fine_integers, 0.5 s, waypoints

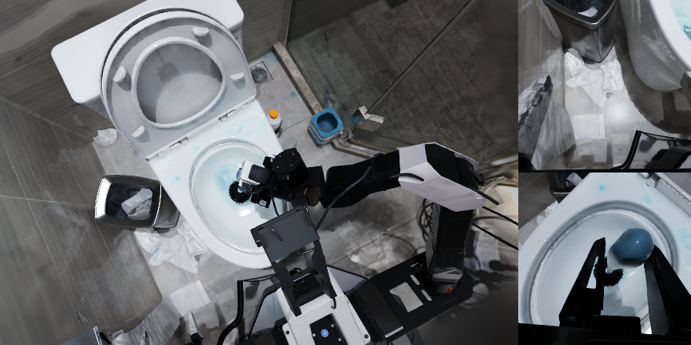R 374 19 615, 56 58 -59, 72 -70 0, 28. L 137 321 569, 82 -1 -57, -2 -100 -1, 101. Camera 245 38 1352, 16 -8 -98, -43 -90 0
37360,1905,61538,-23278,-9847,-11831,2780,13673,32063,56919,27839,-358,14530,10100

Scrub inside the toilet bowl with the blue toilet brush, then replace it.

37482,2079,60950,-23094,-9873,-11949,0,13669,32063,56913,27842,-358,14526,10100
